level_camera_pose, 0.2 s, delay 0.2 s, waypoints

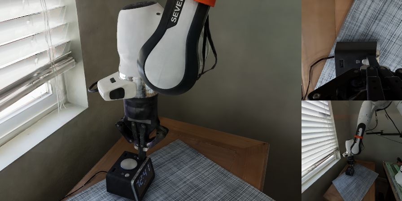R -20 431 529, 1 100 -2, 92 -2 -40, 0. Camera 513, 0 48 88, 100 0 0
R495608382501600498592498460000

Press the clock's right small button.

R493612384500600500592500461000
